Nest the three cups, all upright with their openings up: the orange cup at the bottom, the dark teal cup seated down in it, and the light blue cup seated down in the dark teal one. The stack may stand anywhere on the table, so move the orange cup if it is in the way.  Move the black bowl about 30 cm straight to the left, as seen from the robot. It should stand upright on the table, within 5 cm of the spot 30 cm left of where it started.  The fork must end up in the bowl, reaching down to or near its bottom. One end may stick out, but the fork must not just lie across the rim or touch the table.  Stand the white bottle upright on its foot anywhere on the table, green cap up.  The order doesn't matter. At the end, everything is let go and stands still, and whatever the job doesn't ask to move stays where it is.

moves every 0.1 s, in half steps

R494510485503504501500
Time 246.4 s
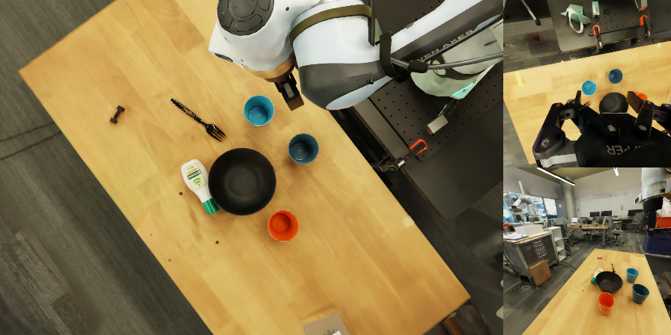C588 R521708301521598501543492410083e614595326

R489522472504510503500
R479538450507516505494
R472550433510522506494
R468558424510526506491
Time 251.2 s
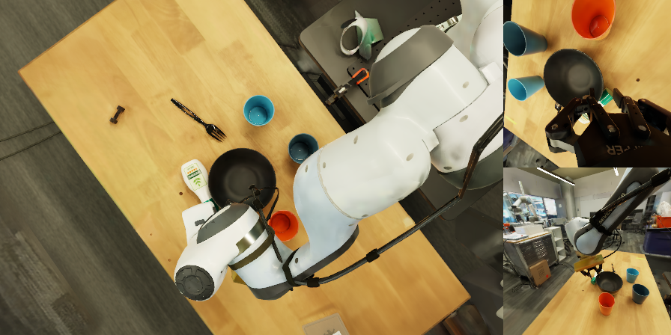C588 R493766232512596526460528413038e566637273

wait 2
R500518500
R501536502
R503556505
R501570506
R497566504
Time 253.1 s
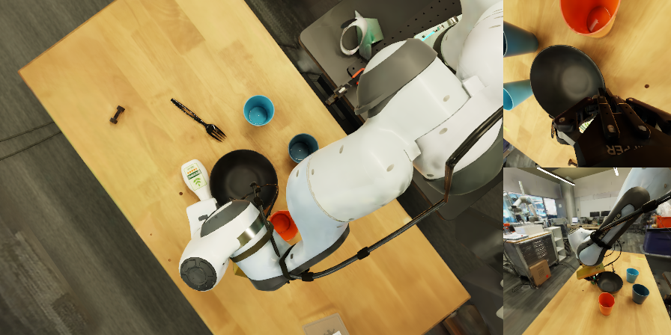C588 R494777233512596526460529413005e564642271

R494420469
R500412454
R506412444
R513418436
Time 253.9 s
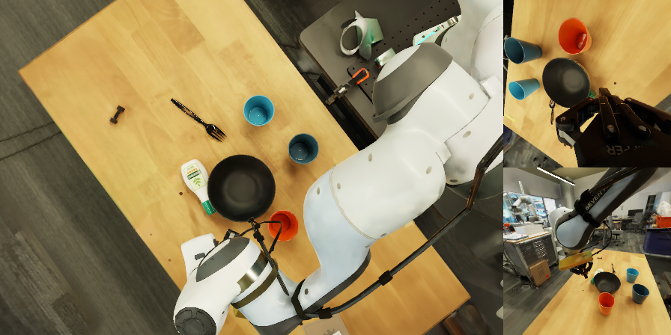C588 R494757216511596525461527412000e568639270

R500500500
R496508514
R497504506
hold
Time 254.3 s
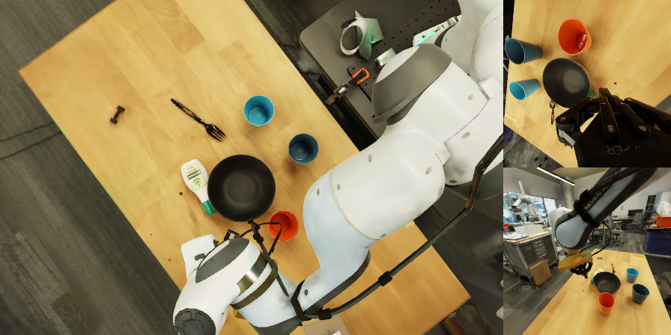C588 R494757216511596525461527412000e568639269

hold
hold
R498514513500500500514
R496528525500500500509
R494548542500500500521
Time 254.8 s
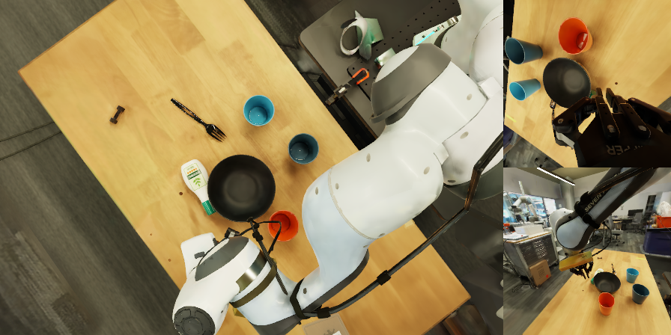C588 R493759218511596525460528413011e567640270

R491564555498500501512
R491574559498498501523
R493574558500496500514
R500570546500496500511
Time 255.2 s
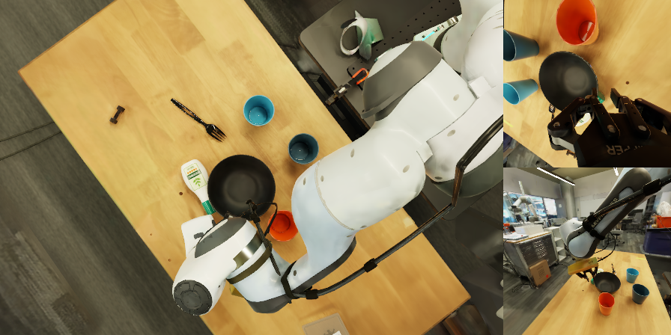C588 R492769226512596525459528413032e565642270

R504566532498496501505
R504556520
R506544515
R503528510
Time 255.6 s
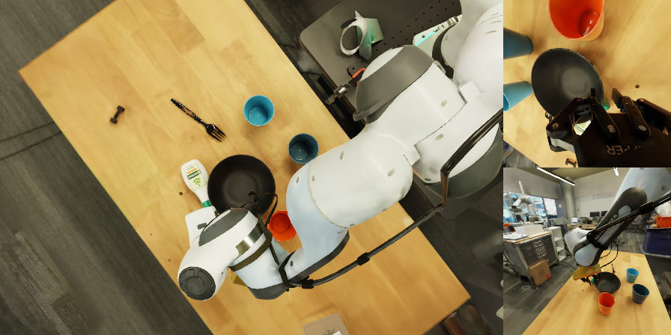C588 R493777229512596525459528413034e564644270

R501514506
R500506504
R500502504
R500502504498496501466
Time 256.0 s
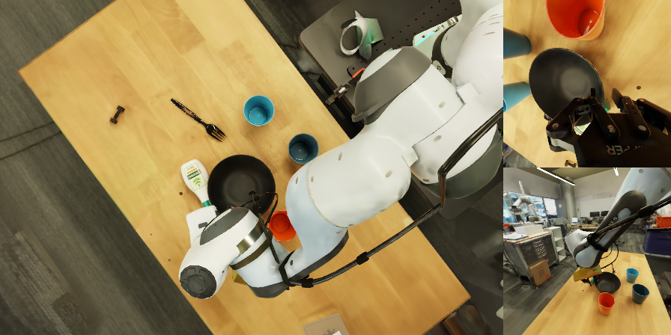C588 R493779229512596525459528413034e563645270

R500502504498496501466
R500498504498496501468
R500494504500496500478
R500492504500498500487
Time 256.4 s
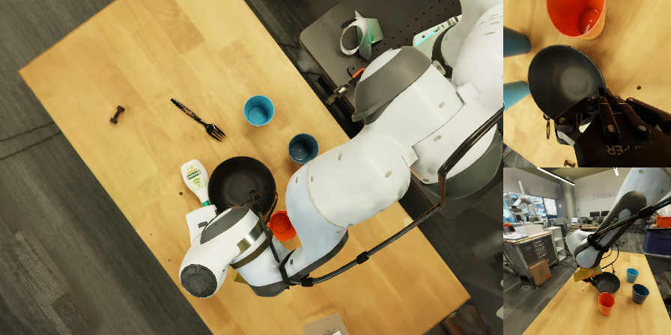C588 R493779229511596525460528413006e563645270

R501492502500498500495
R501474502500498500495
R501456502500498500495
R485430494
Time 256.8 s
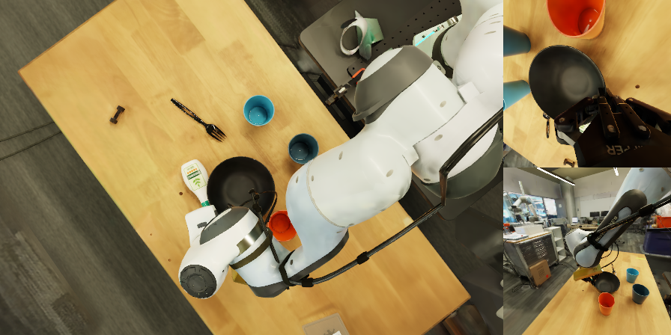C588 R492777229511596524460527412005e564644270

R475408488
R477400474
R481402460
R494418444
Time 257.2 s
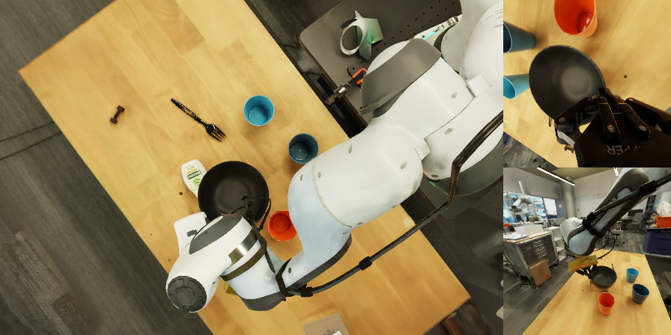C588 R488765224510597524460526412005e565641271

R508434432
R523450421
R531460415
R534472413
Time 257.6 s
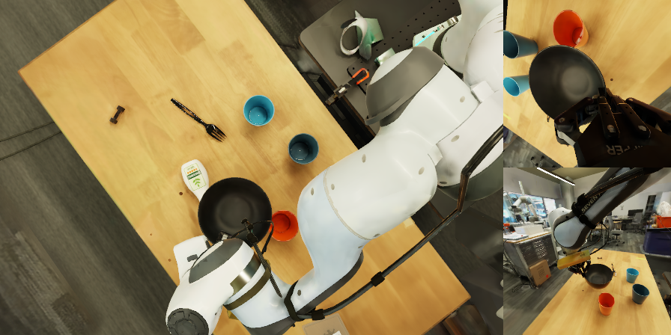C588 R490757213510597524462526411005e567642268

R536482412504506498495
R537488414504506498495
R540490414504506498495
R543492417504506498495
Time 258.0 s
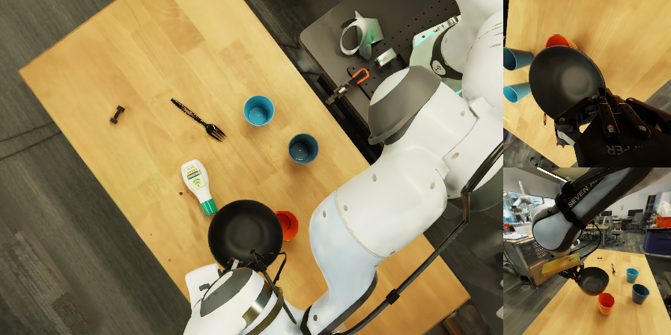C588 R497755201510597524462526411005e569646264

R546494418504506498495
R550498420
R554500423
R558506427
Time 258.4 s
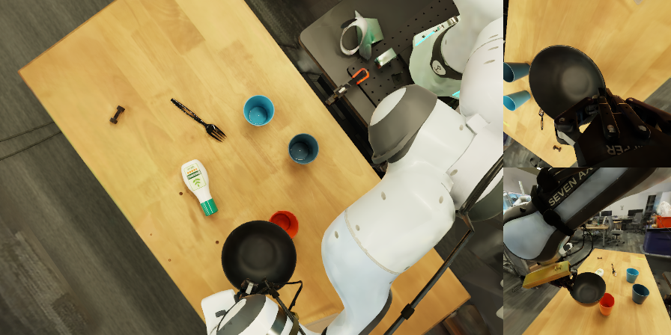C588 R505755189510597524462526411005e571651260

R560510431
R566516437
R570520444
R572524452
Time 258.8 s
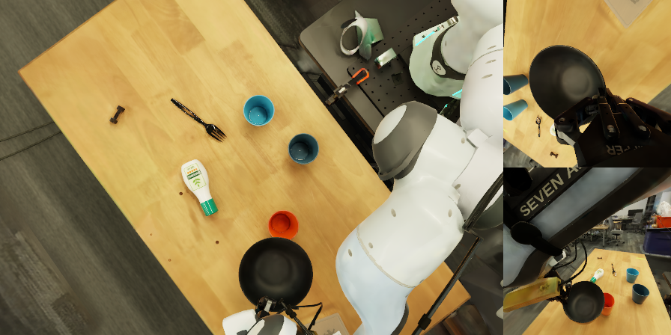C588 R515758180510596524462526411005e575655256

R575528459
R575532466
R574536473
R552528483
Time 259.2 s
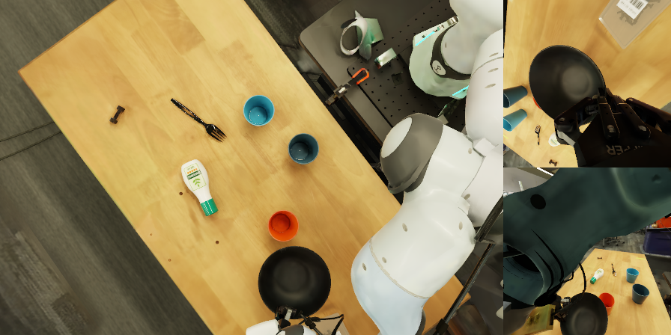C588 R526763175511596525462528412005e578657253

R547528490
R543524495
R541524496
R539518497
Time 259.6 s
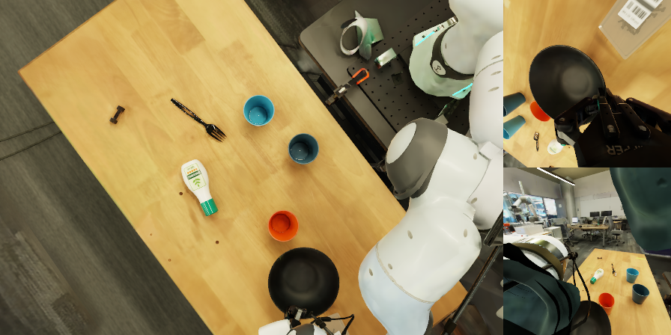C588 R530768174511596525462528412005e580657252

R535514497
R529512498
R524510498
R521508497
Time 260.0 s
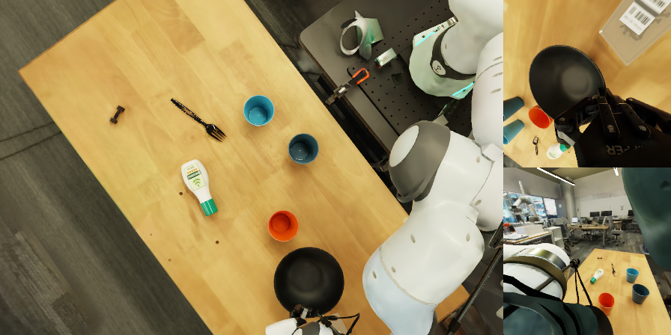C588 R534771174511596525462528412005e582657251

R521508497
R521510497
R519508497
R516506496
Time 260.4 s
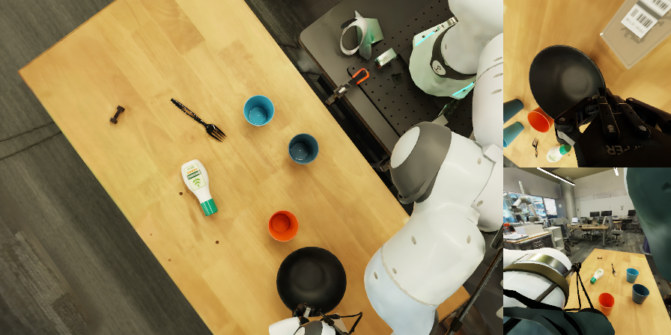C588 R536773174511596525462528412005e582657251

R511502496
R510500497
R510498497
R510498497
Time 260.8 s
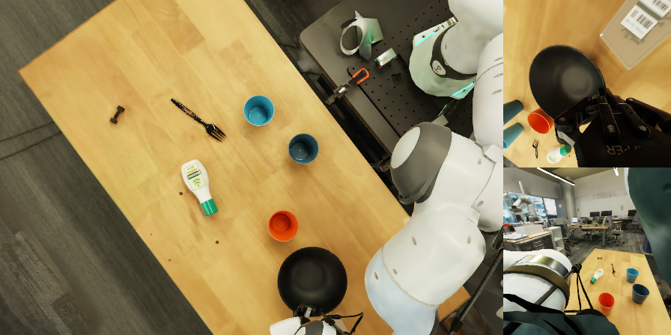C588 R537773173511596525461528412005e582657251

R508498498
R506498499
R503496501
R501496502
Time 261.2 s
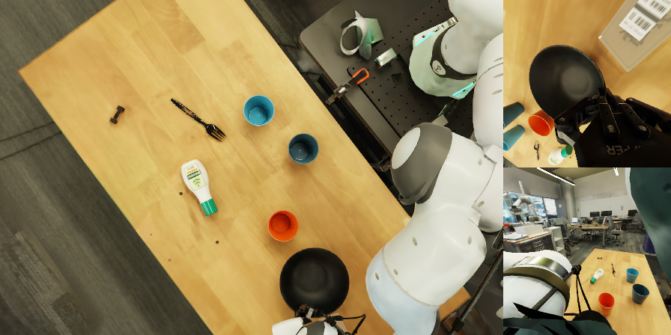C588 R537773173511596525460527413005e582657251

R501496502
R501496502
R501496502
R501496502
R501496502
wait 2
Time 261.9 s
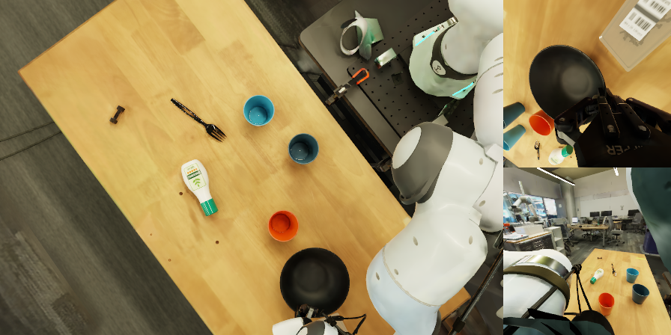C588 R537773173511596525460528413005e582656251

hold
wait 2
R499512498
R499524498
R499530498
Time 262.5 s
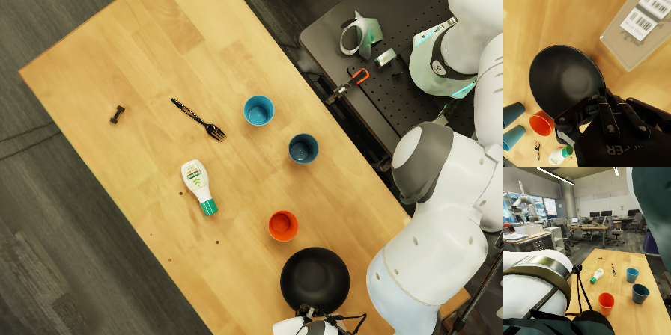C588 R538774174511596525460528413005e583656251

R498536496
R497536495
R495536496
R494530494
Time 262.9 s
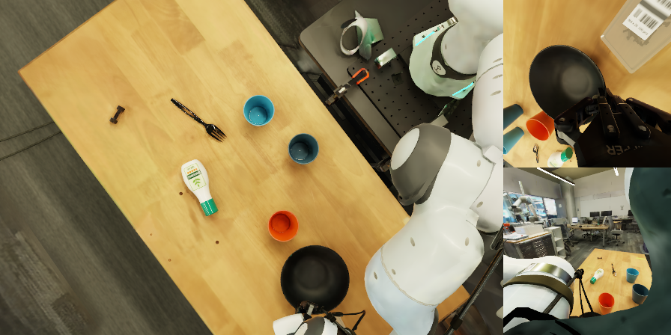C588 R538777174511596525460528413005e582658251

R493522492
R494518489
R494514489
R494514489498498501523
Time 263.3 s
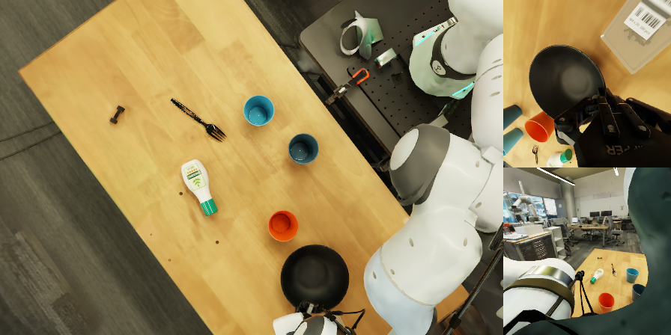C588 R538778174512596525460528413006e582658251

R492514490498498501523
R492496486498498501522
R490478482500498500513
R490458485498504501505
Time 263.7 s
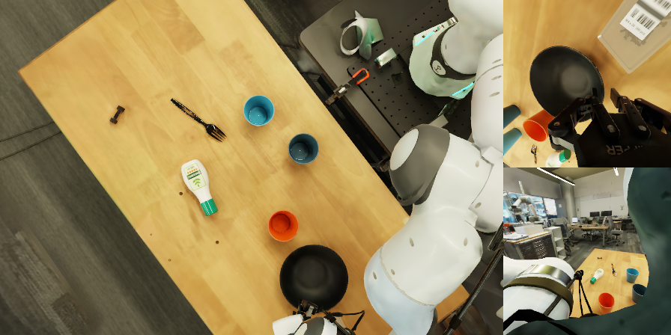C588 R538777173511596524460527412028e582658251

R492442493500510500500
R494440526500516500500
R495442557502518499500
R495450587503518501500
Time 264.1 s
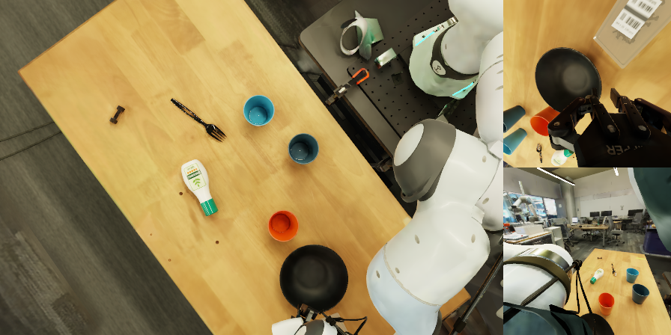C588 R536770173511597522454524415028e582653252

R496460605501518502500
R501466614500516500500
R505470618500516500500
R508472619500514500500
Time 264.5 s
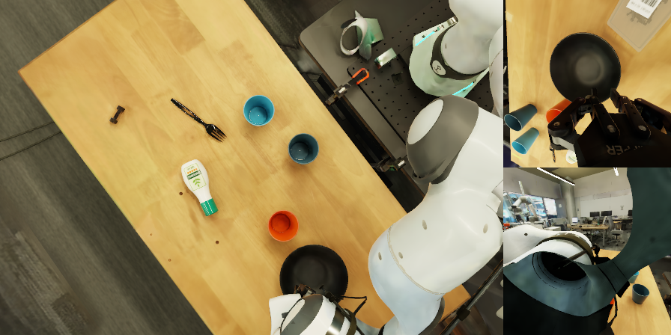C588 R533767186512597521448524418028e583641258

R509472616498514501500
R509472616498512501500
R508474614498512501500
R508474614498510501500
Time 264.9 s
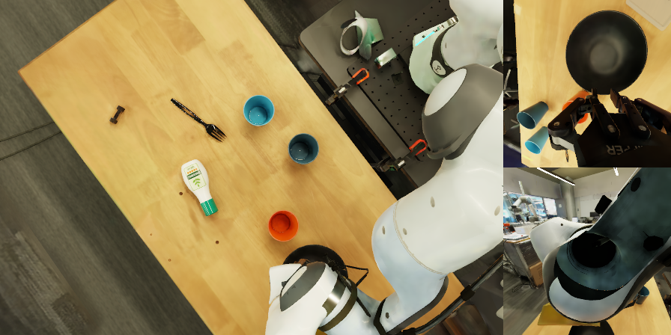C588 R532765200513597520442523422028e583630264

R509476612498510501500
R508476610497508499500
R507478608496508500500
R506478606496508500500
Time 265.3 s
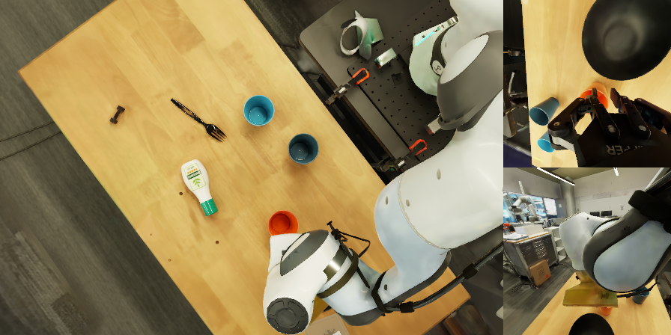C588 R531763215513597519437522426028e584623270

R506478606496506500500
R507478605496506500500
R507478604496506500500
R507478604496506500500
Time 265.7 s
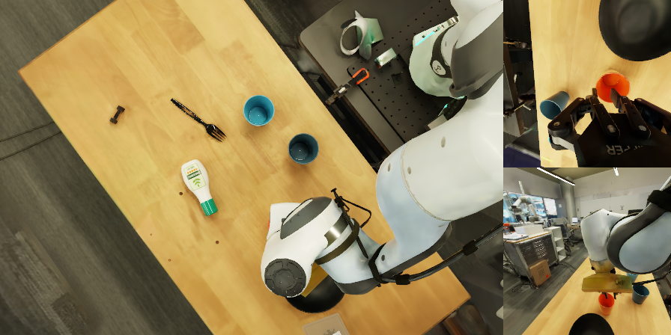C588 R531762227513598517434522428028e585617276

R506478602495506498500
R506478602495506498500
R505478600496506500500
R505480600496506500500
